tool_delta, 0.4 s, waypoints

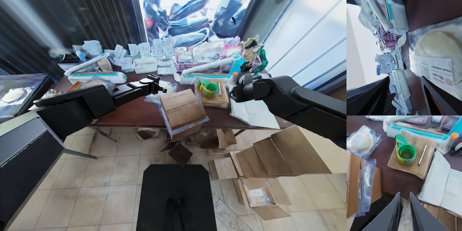R 270 359 316, -14 82 56, 97 0 25, 19. L -99 481 529, 37 49 79, -22 87 -44, 61. Base. Camera 596, 0 87 50, 100 0 0

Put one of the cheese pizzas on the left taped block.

R498496497500500499501 L504500503500500500501 B500500500
